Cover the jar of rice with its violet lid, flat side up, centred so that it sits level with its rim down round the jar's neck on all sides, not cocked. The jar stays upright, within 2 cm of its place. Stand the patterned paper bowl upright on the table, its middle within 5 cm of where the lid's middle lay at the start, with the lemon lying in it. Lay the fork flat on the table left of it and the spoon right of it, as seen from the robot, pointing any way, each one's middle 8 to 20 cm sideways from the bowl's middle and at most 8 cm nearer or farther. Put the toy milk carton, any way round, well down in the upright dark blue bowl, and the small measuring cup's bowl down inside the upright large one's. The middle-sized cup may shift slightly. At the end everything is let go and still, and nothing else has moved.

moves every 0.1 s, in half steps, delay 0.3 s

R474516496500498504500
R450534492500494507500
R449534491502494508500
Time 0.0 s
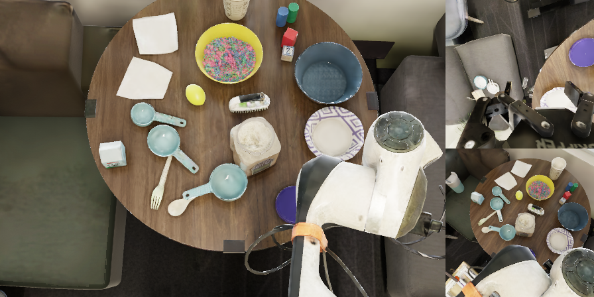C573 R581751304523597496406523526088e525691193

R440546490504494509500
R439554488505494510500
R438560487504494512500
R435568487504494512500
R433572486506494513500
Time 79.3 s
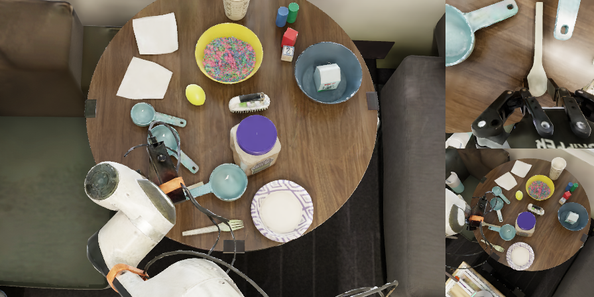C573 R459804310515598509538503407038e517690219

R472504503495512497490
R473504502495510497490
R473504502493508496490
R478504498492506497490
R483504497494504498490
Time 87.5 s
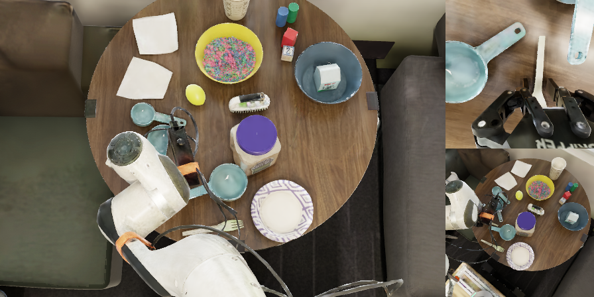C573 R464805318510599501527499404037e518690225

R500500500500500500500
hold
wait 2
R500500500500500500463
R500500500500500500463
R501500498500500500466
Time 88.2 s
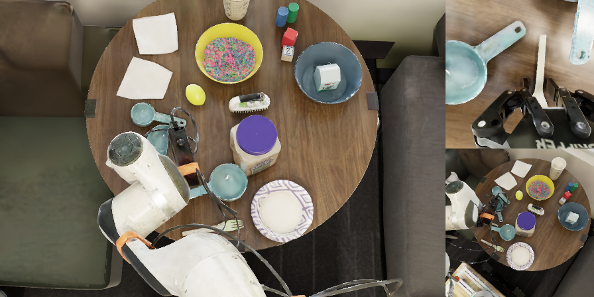C573 R464806318510600501527499404037e517690226

R501502498500500500476
R501502498500500500486
R501502498500500500487
R501502498500500500487
R501502498500500500487
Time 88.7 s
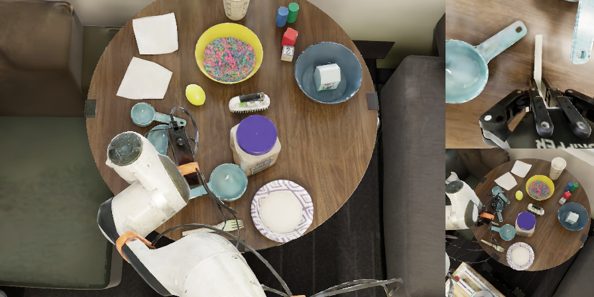C573 R464805318510600502527499404014e517690226

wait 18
R501470498
R501438498
R501388498
R501344498
R504332500502514501490
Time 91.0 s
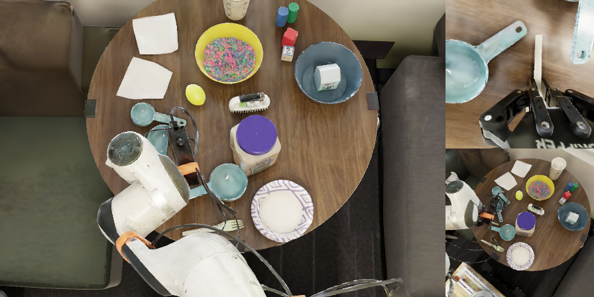C573 R464805318510600502527499404014e518690224

R510340499501528503490
R527366498502542504490
R543388499502552504490
R563412497500556504490
R578428497500558504490
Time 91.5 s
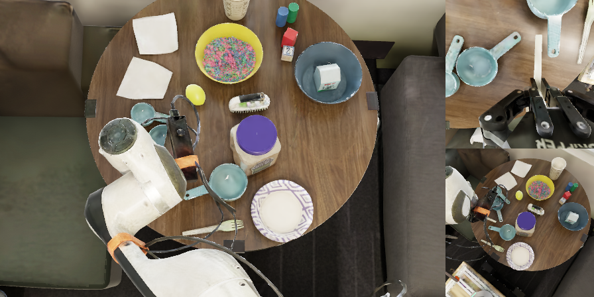C573 R465784318509600502519500402014e519689217

R586438495500558504490
R590444493501558506490
R591448487501558506490
R592450482501560506490
R593452480501560503490
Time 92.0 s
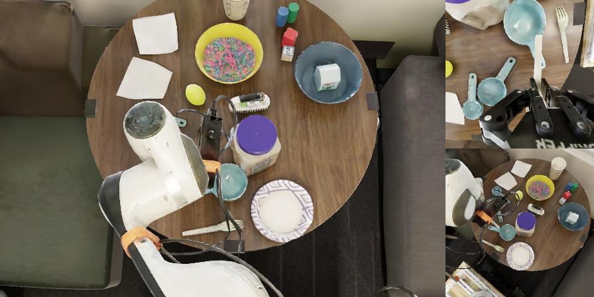C573 R478772319507600500485501401014e521689210

R593454480501558503490
R592456482501558503490
R592460482500558504490
R592464482500558504490
R592468482500558504490
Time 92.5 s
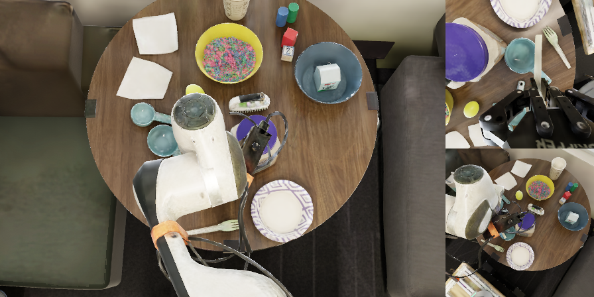C573 R496767319505600498450501413014e522689204

R592472482500560504490
R592476482500560504490
R590480481500558504490
R590482481498558503490
R589486483498558503490
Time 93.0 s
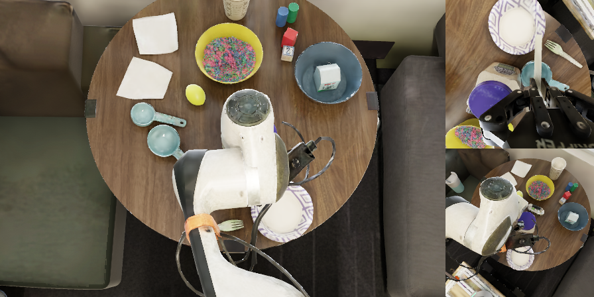C573 R516764318503600497420500440014e523689201

R589490483498558503490
R591494484498558503490
R590498486498558503490
R590502488496558502490
R588506492497558501490
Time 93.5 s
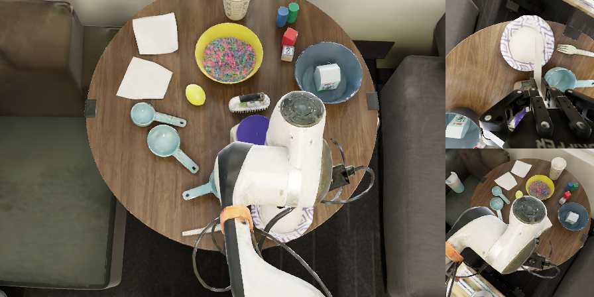C573 R532765317500600496405499468014e522689200

R589508497497558501490
R592510501497558501490
R595514503498558499490
R597514504497558498490
R588526506497558498490
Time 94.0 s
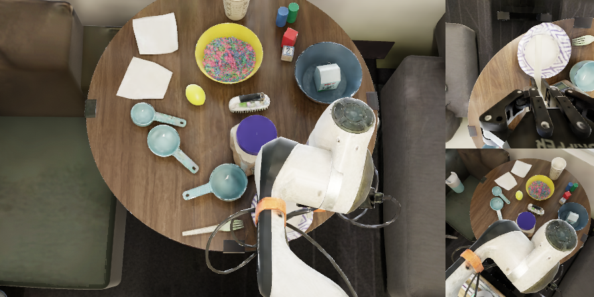C573 R549769314497600494400497504014e523689202

R582536505495558497490
R564554507495558497490
R548568507493556496490
R530580505495542497490
R518584505497526498490
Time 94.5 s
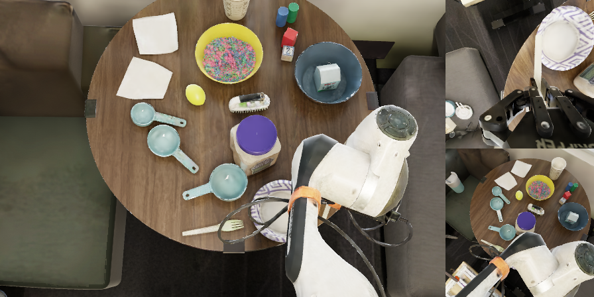C573 R565776313494600494409497540014e525689207

R511578505499516497490
R510556504499510497490
R507542504499506497490
R508532505
R507528507
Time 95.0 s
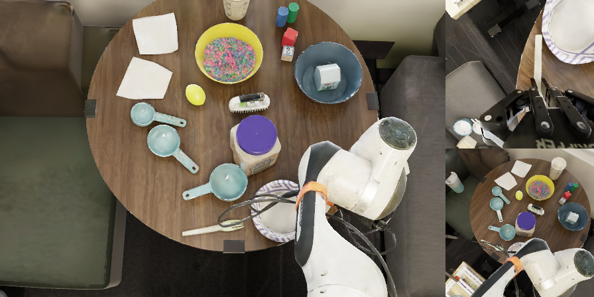C573 R569793313492599492419498558014e528689213

R507524507
R507518507
R509508508
R509506508
R509504508
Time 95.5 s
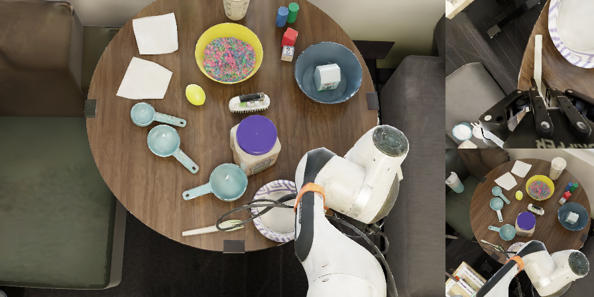C573 R569801313492599492420499559014e530689216

R509506508
R509508508
R509506508
R507502507
R507502507
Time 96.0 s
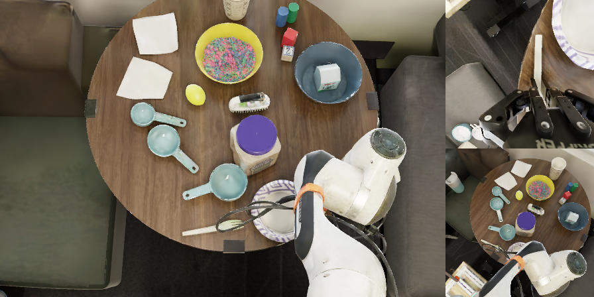C573 R569805313492599492420499559014e530689218

R507502507
R507502507
R507502507
R507502507
R507502504
R507502504
R507502504499500497516
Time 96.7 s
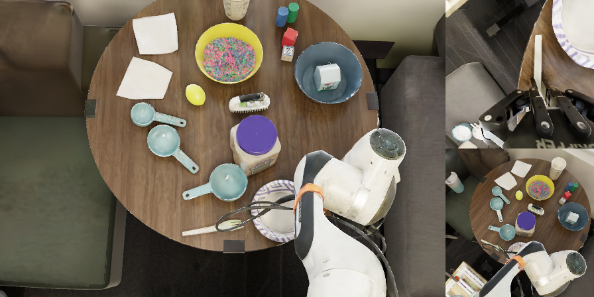C573 R569805313493599492420499560014e530689218

R507502504499500497516
R505502503498500499515
R504502500498498499507
R506500499
R504500498
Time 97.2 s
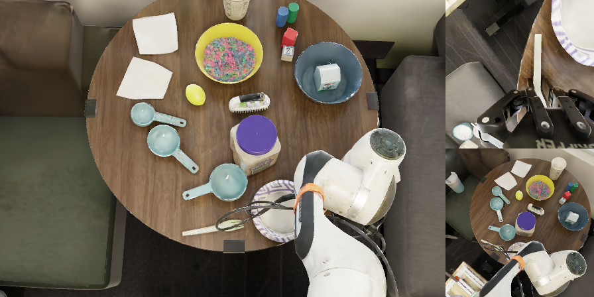C573 R569805314493600493420498561026e531689218

R504500498
R504500498
R504500498
R504500498
R504500498
R507458504
R507416511
R496384540499494497540
R484362563499492497540
R469382575499492497540
R462412580498492499539
R459440583497492498529
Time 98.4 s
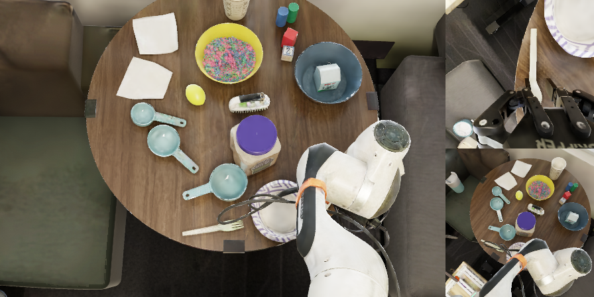C573 R570798318493600494420498560037e531689218

R472466560496494500520
R472476563493496500511
R472480567494496498500
R465478577496494500500
R471478562496494500500
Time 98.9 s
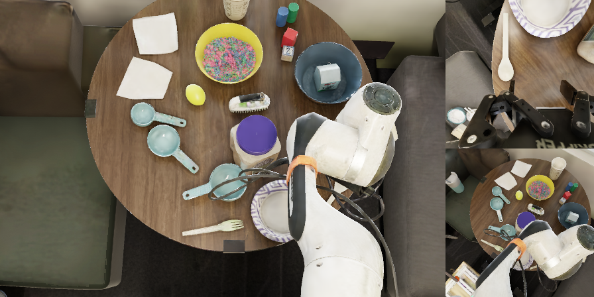C573 R563786332495600497418497557079e531690223

R468478562496494500500
R464476565495496497500
R458476575495494497500
R464476558495496497500
R459476557496496500500
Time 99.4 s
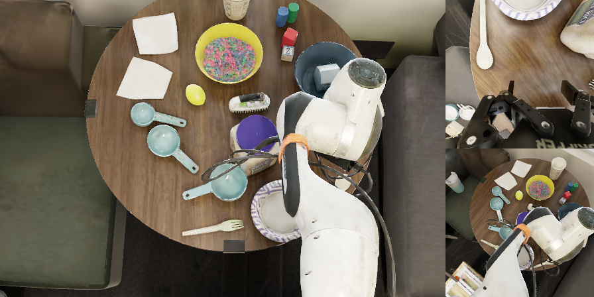C573 R557786346495600497416497554080e534692234

R454476558497496498500
R447474566497494498500
R456474550497494498500
R449476548497494498500
R442476546497496498500
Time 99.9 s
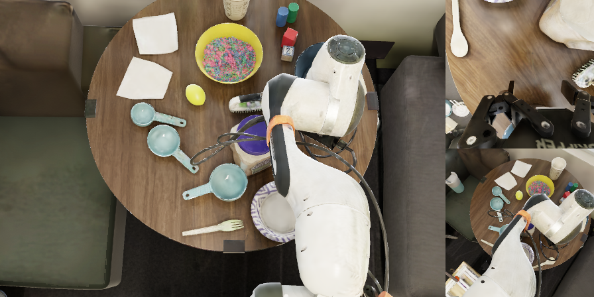C573 R550786357496600498415497553080e535695242

R431476549497496498500
R446474537495496497500
R441476534495496497500
R435474532497496498500
R422474534497494498500
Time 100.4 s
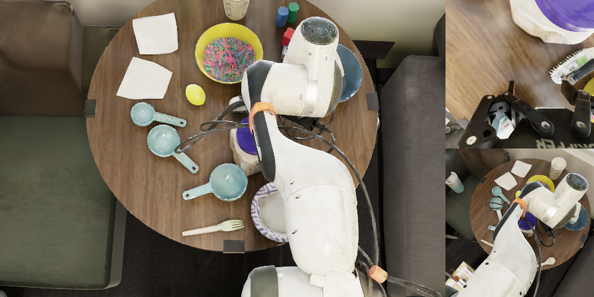C573 R538787367496600499414497550080e534699250

R440474524497496498500
R436474519498496496500
R431474516498496496500
R419474515498494496500
R437472510497496498500
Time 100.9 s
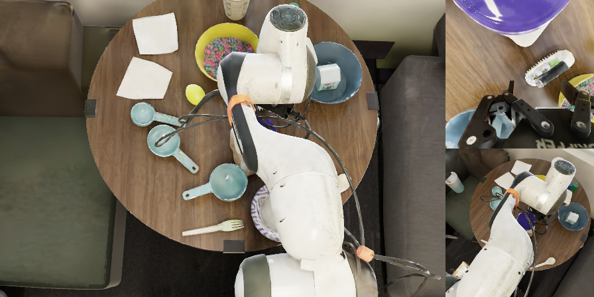C573 R524787374497600499412498548080e531702256

R434474508497496498500
R431474508498496496500
R419474508498494496500
R436474504498496496500
R433476505498496496500
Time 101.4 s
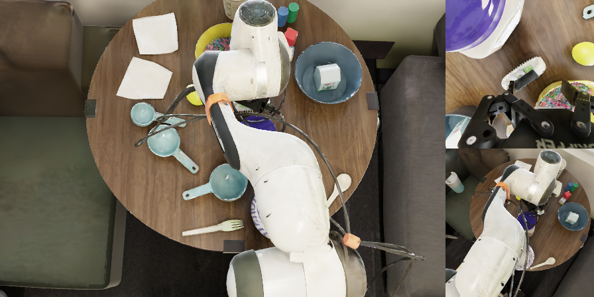C573 R512787377497600500411498546080e528704259

R432480507498496496500
R429480507498496496500
R437480505498496496500
R450486504498496496500
R463490503
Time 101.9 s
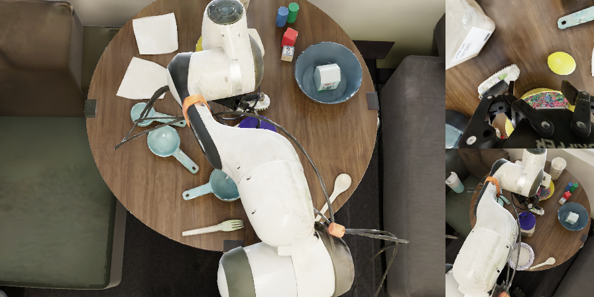C573 R496788379498600501410498544080e524706262

R473492502
R477490502
R480486502
R482484503499498497500
R483482501
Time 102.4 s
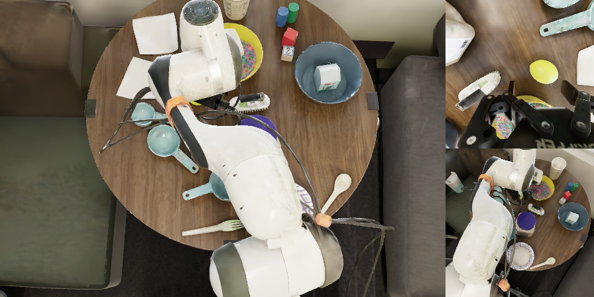C573 R488791380499600500409499542080e521709265

R483482501
R482482503
R486480503
R491478504
R496476502
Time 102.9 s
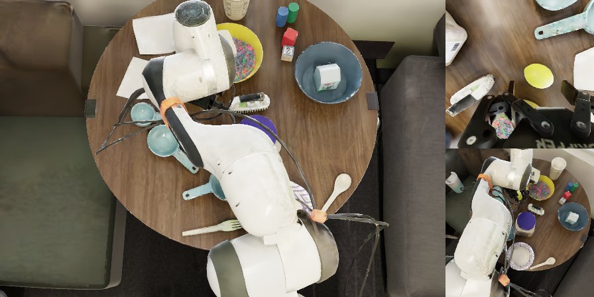C573 R485793380499600500409500542080e520710266

R498474503
R500476500
R500484496
R502492494
R502498494
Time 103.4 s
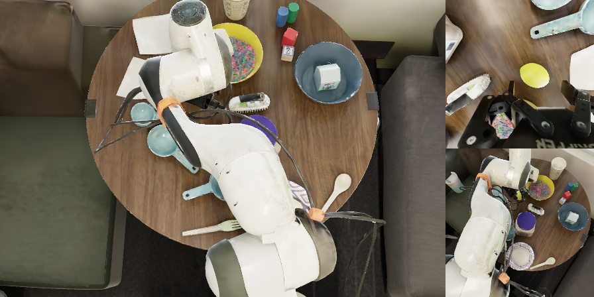C573 R483791381500600501409499542080e520711267

R503500495
hold
hold
hold
hold
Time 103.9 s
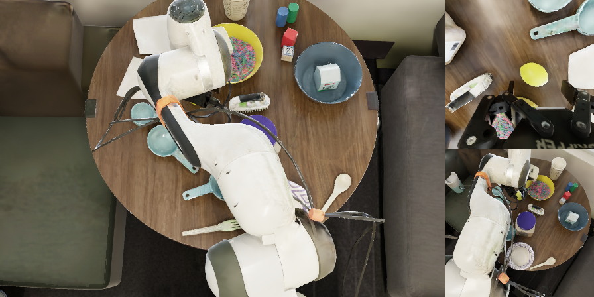C573 R483790381500600500409500542080e520711267

R500520500500498500500
R498536499
R498548499500496500500
R497542501
R498538503
R497532505
R497528505
R500524504
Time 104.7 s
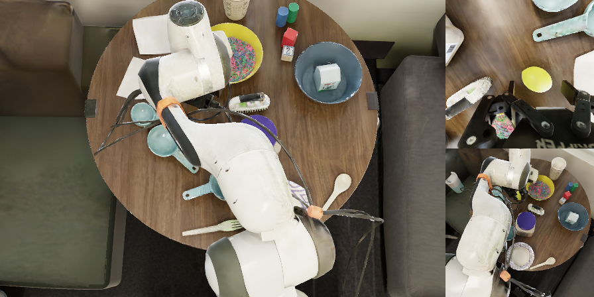C573 R483795380501600498409502541080e520712268

R500524504
R500524504
R500522504
R500520504
R501518506
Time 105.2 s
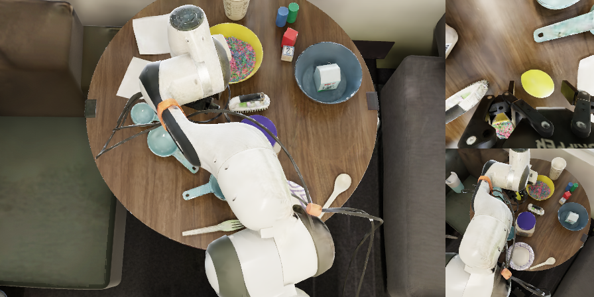C573 R483799380501600498409502541080e520713269

R501514506503498502460
R501512506503498502460
R501508506503498502460
R500508504504498500460
R500506504504498500460
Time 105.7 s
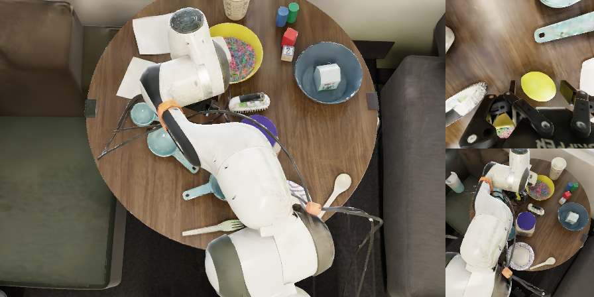C573 R483802380501600497409502541067e520713269

R500506504503498502460
R502506501502498501460
R501506498
R502506497
R502506497
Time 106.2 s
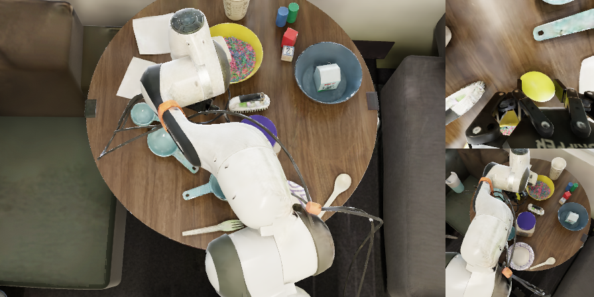C573 R483802381500600499409501541057e520713269

R502506497
R502506497
R502506497
R502506497
R502506497
